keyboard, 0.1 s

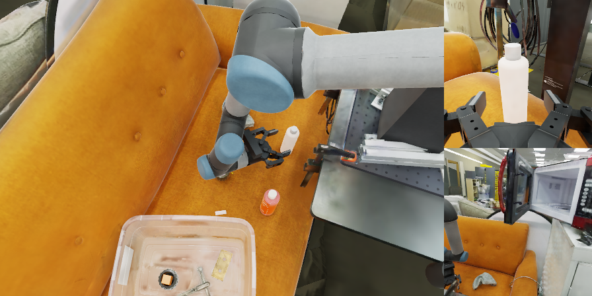R 202 990 505, 88 22 42, 43 1 -90, 77. Camera 1102, 0 90 44, 100 0 0

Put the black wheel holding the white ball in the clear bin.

> x1
